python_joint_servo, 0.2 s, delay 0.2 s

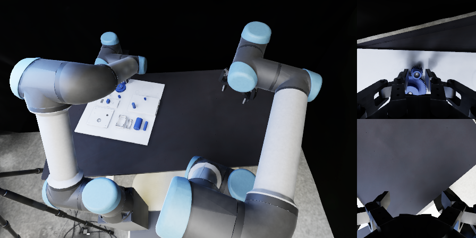R joints -205 -118 116 -88 -90 19, 323 -254 313, 0 0 -100, -69 -73 0, 85. L joints -192 -57 95 -128 -90 1, 657 253 39, 0 0 -100, -22 -97 0, 29. Camera -166 -8 1007, 49 -3 -87, -6 -100 0
right.servo_j([-3.577, -2.053, 2.021, -1.539, -1.576, 0.323])
right.gripper.move(0.085)
left.servo_j([-3.344, -0.994, 1.652, -2.234, -1.568, 0.025])
left.gripper.move(0.029)

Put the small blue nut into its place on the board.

left.servo_j([-3.365, -1.051, 1.668, -2.195, -1.567, 0.004])
left.gripper.move(0.028)
